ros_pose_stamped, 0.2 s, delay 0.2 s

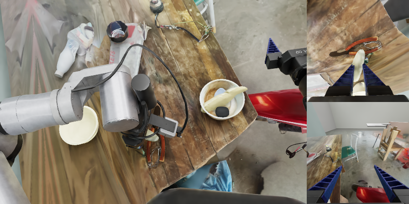R 542 -230 191, 96 12 -27, 13 -99 1, 103. L 316 168 57, -1 0 -100, -98 19 1, 25. Camera 144 -2 714, 38 20 -90, 8 -98 -18
right_pose: {position: {x: 0.5421, y: -0.2303, z: 0.1914}, orientation: {x: -0.794, y: -0.053, z: -0.605, w: 0.035}}
right_gripper: {position: 0.1034}
left_pose: {position: {x: 0.3163, y: 0.1678, z: 0.0573}, orientation: {x: 0.638, y: -0.770, z: -0.005, w: 0.002}}
left_gripper: {position: 0.0253}

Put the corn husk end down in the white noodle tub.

left_pose: {position: {x: 0.3188, y: 0.1670, z: 0.0829}, orientation: {x: 0.636, y: -0.771, z: 0.000, w: -0.001}}
left_gripper: {position: 0.0000}
